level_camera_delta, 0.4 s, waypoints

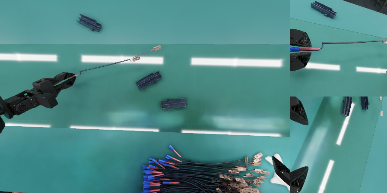R 434 504 -152, -21 82 53, 94 1 35, 92. L -391 656 137, 42 72 55, 8 57 -81, 9. Camera 725, -6 100 6, 100 6 0

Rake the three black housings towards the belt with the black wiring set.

L458469608516450499491
